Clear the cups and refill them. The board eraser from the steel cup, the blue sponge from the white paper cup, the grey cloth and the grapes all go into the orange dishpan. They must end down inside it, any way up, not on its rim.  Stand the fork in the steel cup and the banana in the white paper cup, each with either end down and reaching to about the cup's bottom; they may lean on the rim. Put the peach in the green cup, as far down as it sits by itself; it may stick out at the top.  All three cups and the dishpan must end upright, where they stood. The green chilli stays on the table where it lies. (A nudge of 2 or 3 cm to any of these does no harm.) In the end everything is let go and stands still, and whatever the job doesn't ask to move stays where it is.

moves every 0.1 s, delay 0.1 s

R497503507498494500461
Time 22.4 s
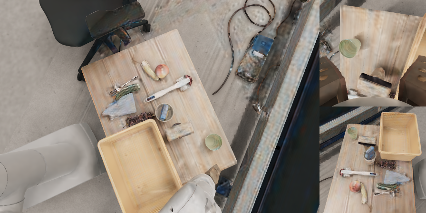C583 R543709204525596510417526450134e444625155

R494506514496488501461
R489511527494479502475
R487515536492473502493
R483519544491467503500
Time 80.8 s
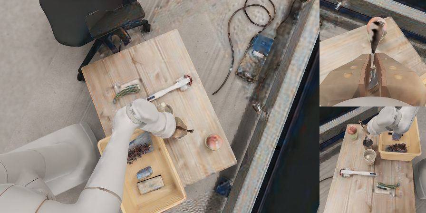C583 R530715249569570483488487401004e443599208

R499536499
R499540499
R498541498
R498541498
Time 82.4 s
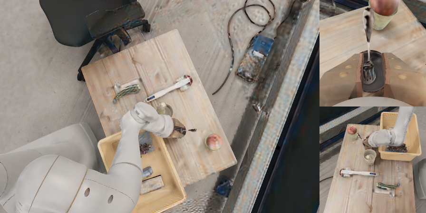C583 R530742248569570483488487402028e456613219

hold
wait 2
R492492502
R485484504
R477470509
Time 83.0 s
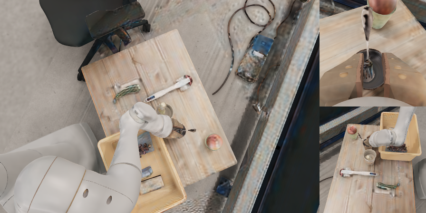C583 R528741248569570482488487402028e454611218

R471461511
R476457512
R482457510
R487464507
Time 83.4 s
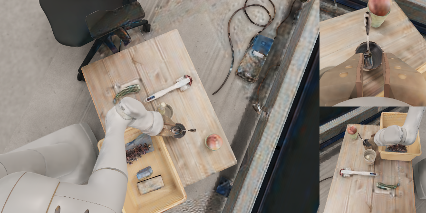C583 R517727251568571481487486402028e447603213

R490470506
R495484504
R499493503
hold
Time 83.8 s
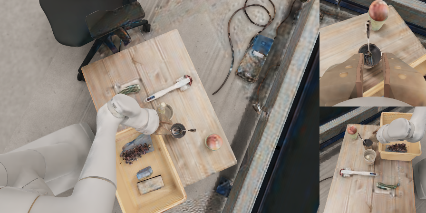C583 R514718252569570482488487402028e441598208

hold
hold
hold
hold
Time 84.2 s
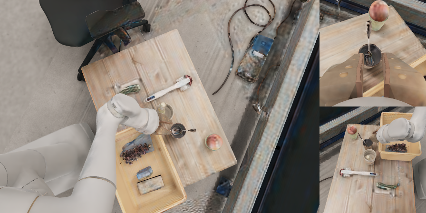C583 R514718252569570482488487402028e441598208

hold
hold
hold
hold
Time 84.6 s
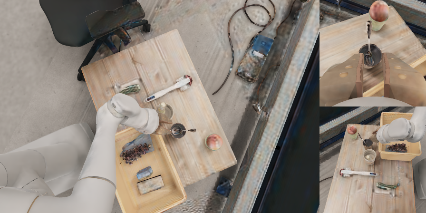C583 R514718252569570482488487402028e441598208

hold
hold
hold
hold
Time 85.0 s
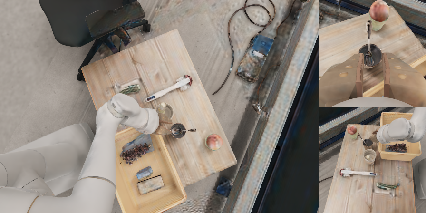C583 R514718252569570482488487402028e441598208

done
